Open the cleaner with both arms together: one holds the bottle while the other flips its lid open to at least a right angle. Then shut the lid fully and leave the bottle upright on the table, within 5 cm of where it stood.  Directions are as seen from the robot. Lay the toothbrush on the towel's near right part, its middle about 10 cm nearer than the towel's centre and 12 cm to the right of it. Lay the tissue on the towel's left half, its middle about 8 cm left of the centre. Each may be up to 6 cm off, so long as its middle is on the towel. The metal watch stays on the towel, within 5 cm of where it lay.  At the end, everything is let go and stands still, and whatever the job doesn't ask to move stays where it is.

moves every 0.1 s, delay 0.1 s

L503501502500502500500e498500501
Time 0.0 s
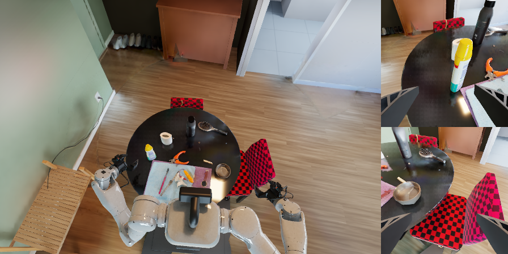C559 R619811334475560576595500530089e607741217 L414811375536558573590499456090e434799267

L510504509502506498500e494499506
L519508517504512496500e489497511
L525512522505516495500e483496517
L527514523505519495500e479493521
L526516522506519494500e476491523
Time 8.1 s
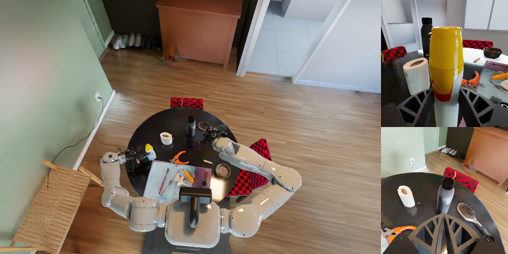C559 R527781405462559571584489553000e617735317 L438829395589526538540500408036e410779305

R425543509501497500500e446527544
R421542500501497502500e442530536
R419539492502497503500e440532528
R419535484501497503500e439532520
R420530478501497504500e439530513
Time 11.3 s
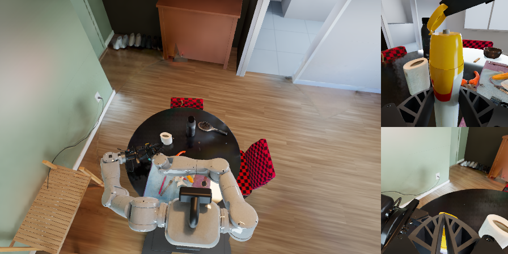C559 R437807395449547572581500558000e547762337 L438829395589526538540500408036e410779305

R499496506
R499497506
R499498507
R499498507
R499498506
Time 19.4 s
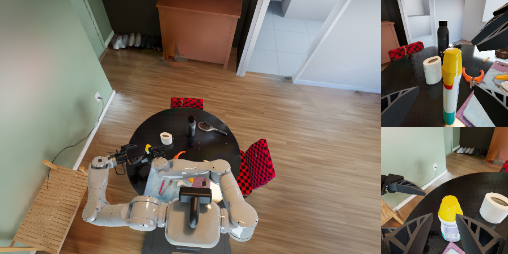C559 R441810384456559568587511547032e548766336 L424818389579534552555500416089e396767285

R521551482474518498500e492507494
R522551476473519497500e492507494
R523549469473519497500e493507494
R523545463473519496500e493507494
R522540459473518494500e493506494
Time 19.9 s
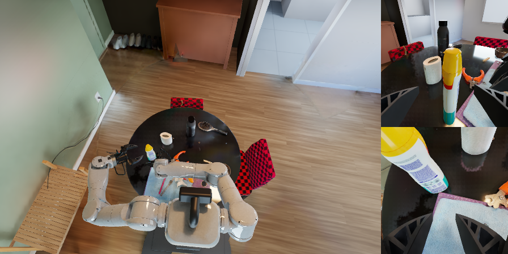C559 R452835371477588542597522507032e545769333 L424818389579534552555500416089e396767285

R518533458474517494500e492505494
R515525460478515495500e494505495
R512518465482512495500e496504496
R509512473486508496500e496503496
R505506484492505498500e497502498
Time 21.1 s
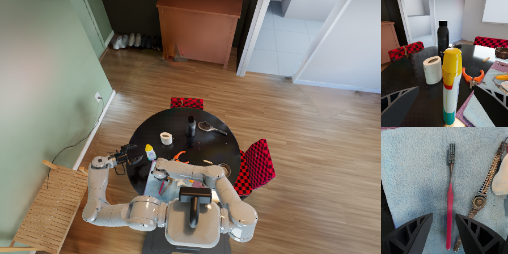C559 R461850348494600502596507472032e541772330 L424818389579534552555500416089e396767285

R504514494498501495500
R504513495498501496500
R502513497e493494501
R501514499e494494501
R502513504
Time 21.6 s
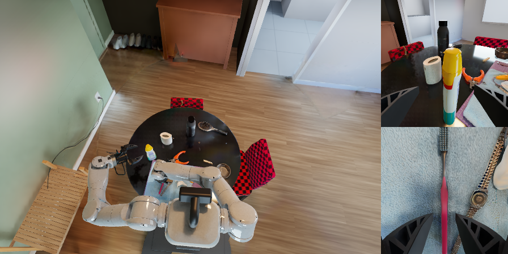C559 R462857345499600499595501470032e537772328 L424818389579534552555500416089e396767285

R502509502
R500506500
R500503500501500500468
R500502499501500500468
R500501499500499500482
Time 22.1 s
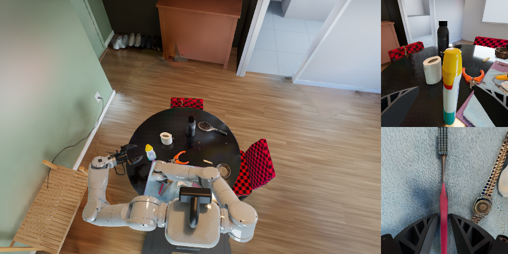C559 R462860346500600500595500469014e536772328 L424818389579534552555500416089e396767285

R500501500500500500492
R500501500500500500492
R500500500500500500492
R501493500
R501485500
R509477493500492500492e516486516
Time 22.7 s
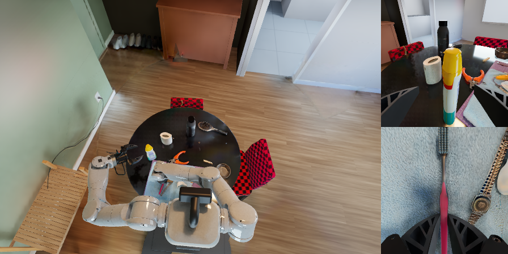C559 R462859345500600500595500470009e537771329 L424818389579534552555500416089e396767285

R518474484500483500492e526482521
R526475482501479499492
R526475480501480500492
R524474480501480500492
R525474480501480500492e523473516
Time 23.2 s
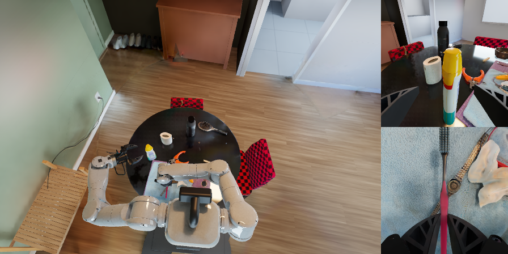C559 R472846336500600500600500499004e548765336 L424818389579534552555500416089e396767285

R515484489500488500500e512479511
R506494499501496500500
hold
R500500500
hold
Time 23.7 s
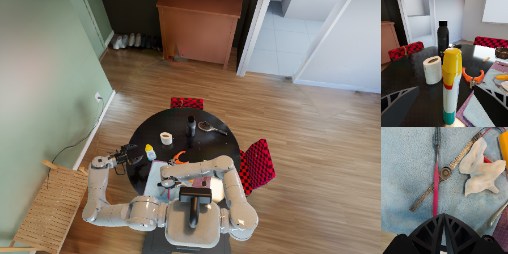C559 R477841332500600500599500513000e553759339 L424818389579534552555500416089e396767285

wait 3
R498505499500501500524
R496511498500501500524
R496514497500501500517
R495514497500502500500
R496513497e491500499
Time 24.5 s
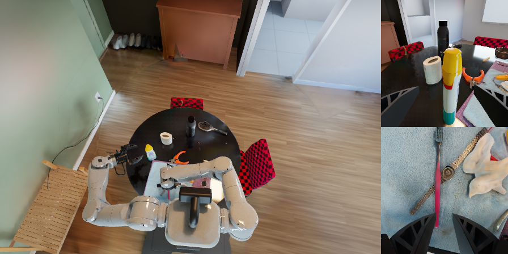C559 R475845331500600500599500511024e552761338 L424818389579534552555500416089e396767285

R496513497499502500500e491500498
R497513500
R496514499500502499500
R495515497
R495513497
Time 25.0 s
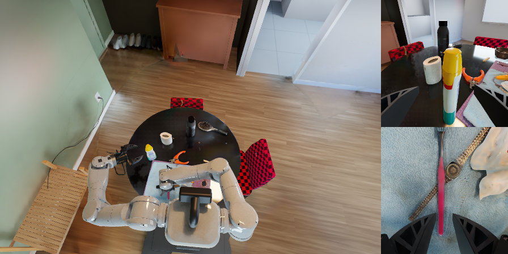C559 R473852330500600500600500508024e548763337 L424818389579534552555500416089e396767285

R498513498
R499514500
R500514500
R500510499
R500506499
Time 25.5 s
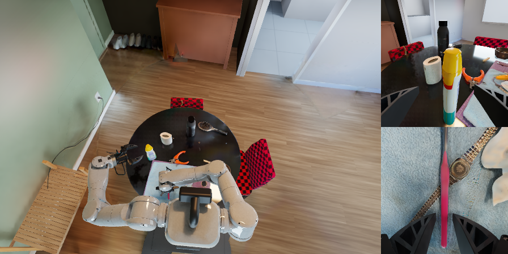C559 R472859330500600500600500508024e546766335 L424818389579534552555500416089e396767285

R500502500500501500476
R500501500500501500476
R500500500500500500489
R500500500500500500492
R500500500500500500492
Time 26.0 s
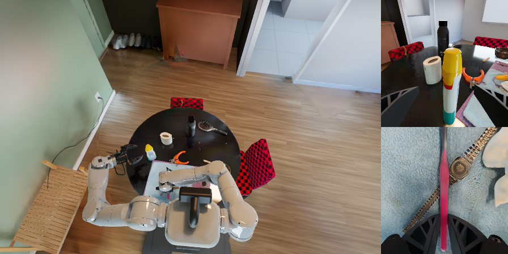C559 R472860330500600500600500507009e546766335 L424818389579534552555500416089e396767285

R500500500500500500492
R500493500
R500485500
R510478494500492500492
R521475487500483500492
R527474484500480500492
R529475484501480500492
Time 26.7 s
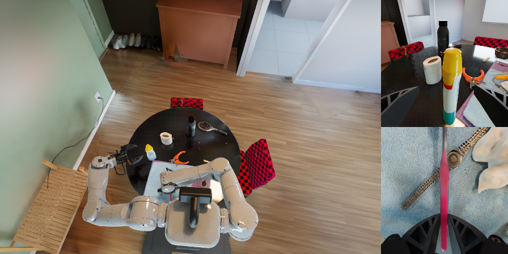C559 R478851326500600499597500522009e551761338 L424818389579534552555500416089e396767285

R529475484501480500492
R529475483500480500492
R517485491501489500492e510479507
R506495499501497500492e501487504
hold
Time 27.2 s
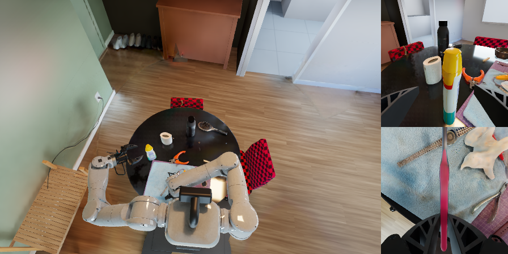C559 R489841319500600500588500548009e560752342 L424818389579534552555500416089e396767285

hold
hold
R504505499501497500492e501500500
R514517493502490500492e505502500
R528530485502482500492e509504499
R538535476500477499492e512505499
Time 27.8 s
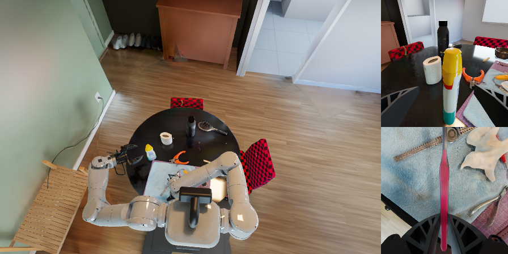C559 R492846317499600502582500557009e561752342 L424818389579534552555500416089e396767285

R540531472498479498492e511505499
R529520478497486498492e508503499
R514508489498494499492e503502499
R503502497
hold
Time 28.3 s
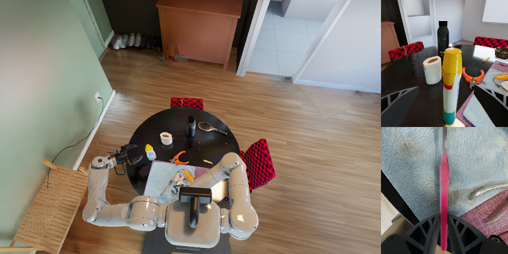C559 R505856309500600500565500576009e565753342 L424818389579534552555500416089e396767285

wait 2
R500506499
R500512499
R500511500
R500506500
R500503500500500500518
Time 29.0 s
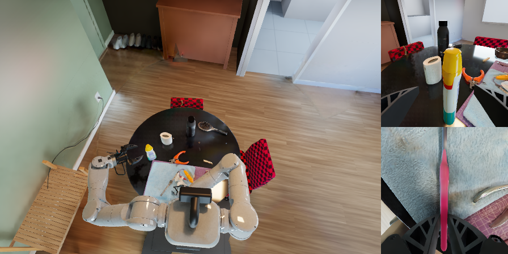C559 R505859308500600500565500576009e564755341 L424818389579534552555500416089e396767285

R500501500500500500518
R499500501500500500514
hold
hold
hold
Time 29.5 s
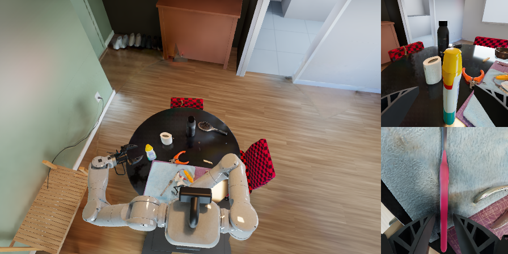C559 R505860308500600500565500576026e564755341 L424818389579534552555500416089e396767285

hold
R500490500
R500480500
R493470520504508501540
R487466538508515501540
R484463548510517502527
R484464547509517502507
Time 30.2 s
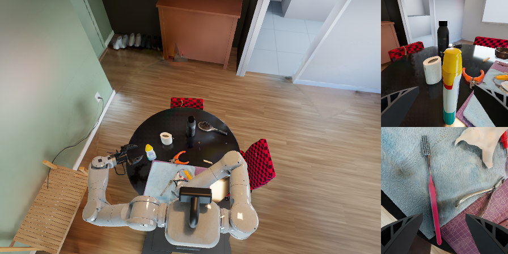C559 R502847317500600506575496566062e566749343 L424818389579534552555500416089e396767285

R490478530506511502500
R496493511503503501500
hold
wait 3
R499502505501503500500
R497504510502506500500
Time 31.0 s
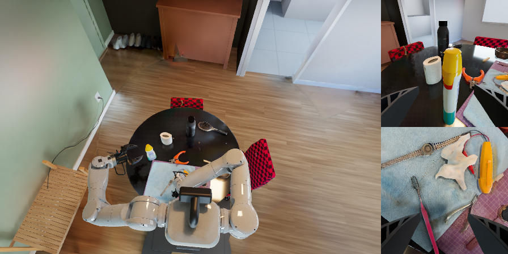C559 R498840327499599513583493556066e567745343 L424818389579534552555500416089e396767285

R496507513503507500500
R496507513503507501500
R497505509502505501500e493495501
R497505508502505500500e491493501
R497505513504506500500
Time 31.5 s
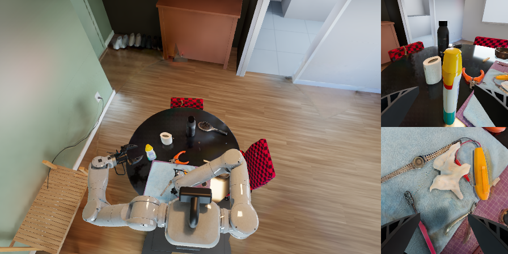C559 R496843333500598518588492546066e564746343 L424818389579534552555500416089e396767285

R497507514504507500500
R497507512503507500500
R497505508502505500500
R497505509502506501500
R496506511503507501500e491498500
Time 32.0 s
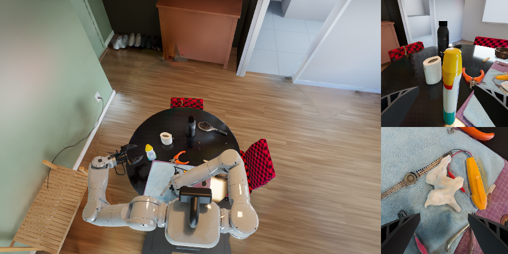C559 R495845339501597524593490535066e561746343 L424818389579534552555500416089e396767285

R496507512503507500500e489498500
R496506514503506500500
R497505510502505501500
R499509503
R499514500
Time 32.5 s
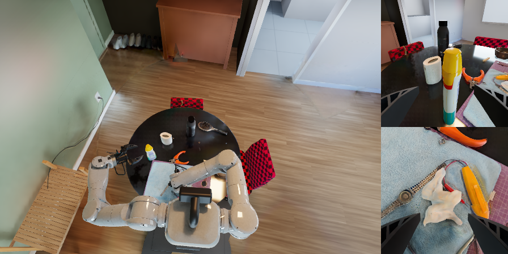C559 R493848344503596528596490525066e558747343 L424818389579534552555500416089e396767285

R500516499
R500516499e493505498
R500516499e493505498
R501515500
R500511500
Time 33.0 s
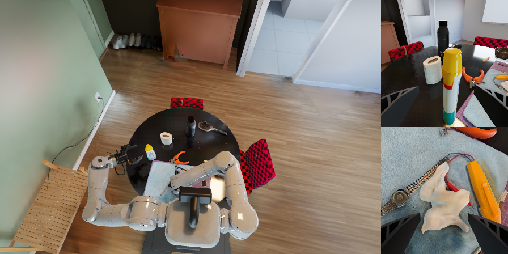C559 R493855344503596528596490525066e556750342 L424818389579534552555500416089e396767285

R500507500
R500504500
R500503499500500500494
R499502499500500500494
R499501499500500500488
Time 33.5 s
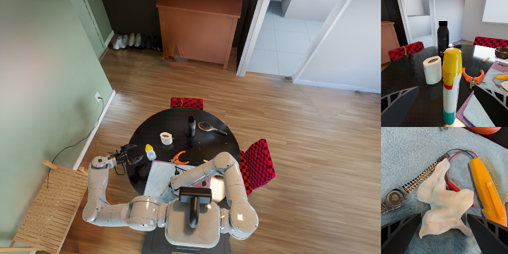C559 R493858344503596528596490525062e555751342 L424818389579534552555500416089e396767285

R500501500500500500488
R500501500500500500488
R500501500500500500488
R500501500500500500488
R500500500500500500494
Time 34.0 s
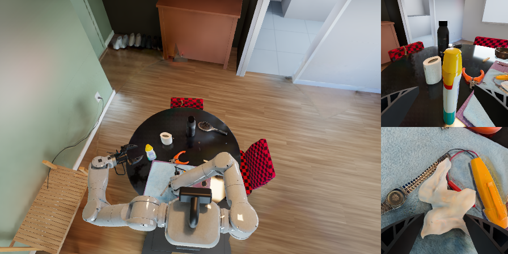C559 R493858344503596528596490525055e555751342 L424818389579534552555500416089e396767285

R500500500500500500494
R500487500500500500494
R500475500500500500504
R487471501500492500500
R475475500500483500500
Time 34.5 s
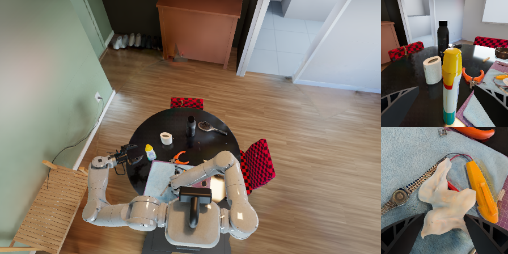C559 R493853344503596528596489527055e555748343 L424818389579534552555500416089e396767285

R469476499500480501500
R469476500501481501500
R482485502501489501500
R493494502501497501500
R500499502
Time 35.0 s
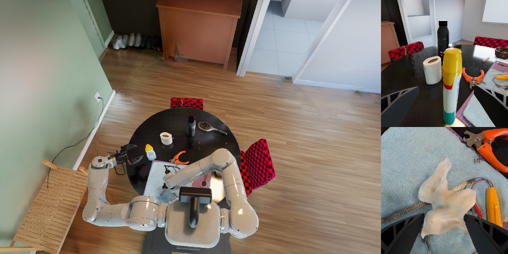C559 R481843343495596527585490551055e550743343 L424818389579534552555500416089e396767285

R500499502
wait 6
R492502500500498500500e496507499
R472507500500494501500e489524494
R450515496499490503500e479545487
R442520495499490503500e474556478
R450522494499493500500e472555472
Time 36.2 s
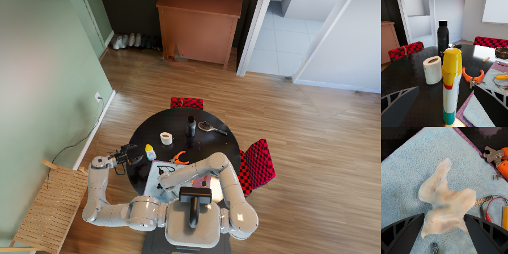C559 R468847345490595528579490561055e546752340 L424818389579534552555500416089e396767285

R465521492498496498500e476546471
R480515492498498499500e485529479
R492508495e494512491
R498502497
R499500498
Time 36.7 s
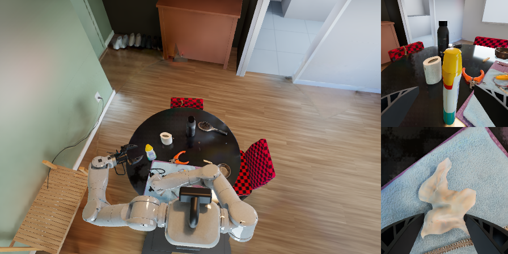C559 R456854343490596527575489565055e537769330 L424818389579534552555500416089e396767285

R499500498
R499500498
R499500498
R499500498
R499501498
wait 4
R500505500500500499490
R500511500
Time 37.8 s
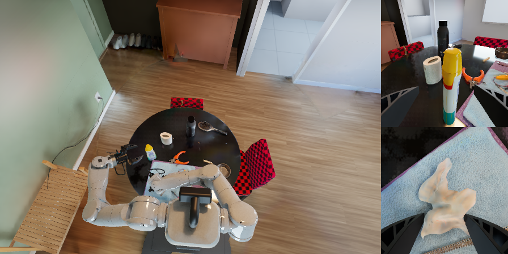C559 R456854343490596526575490566055e537769330 L424818389579534552555500416089e396767285

R501510500
R501506501
R500503501500500500521e502506497
R501501500500500500521e503506497
R501501500500500500514
